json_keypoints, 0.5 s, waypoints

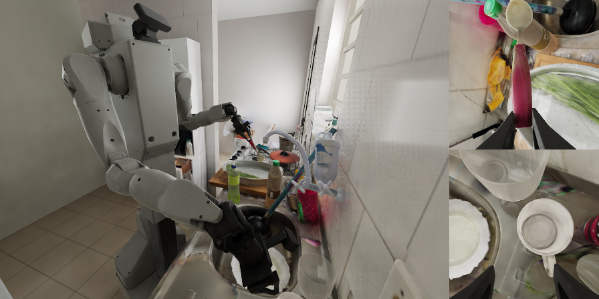R 771 -135 163, 38 37 -85, 69 -73 0, 54. L 366 390 305, 70 -5 -71, -64 -48 -60, 15. Base. Head 24 58. Camera 883 -434 601, -61 72 -34, 76 65 0
{"right": {"points": [725.0, -179.4, 264.6, 745.5, -108.6, 162.9, 796.4, -162.3, 162.8]}, "left": {"points": [282.1, 396.2, 390.0, 354.9, 381.6, 294.1, 377.6, 398.5, 315.3]}, "base": [0.0, 0.0, 0.000], "head": [0.418, 1.019]}

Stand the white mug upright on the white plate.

{"right": {"points": [754.9, -141.3, 199.6, 784.9, -79.8, 98.4, 816.8, -113.3, 98.1]}, "left": {"points": [282.1, 396.2, 390.0, 359.8, 385.2, 298.7, 372.7, 394.7, 310.6]}, "head": [0.417, 1.021]}
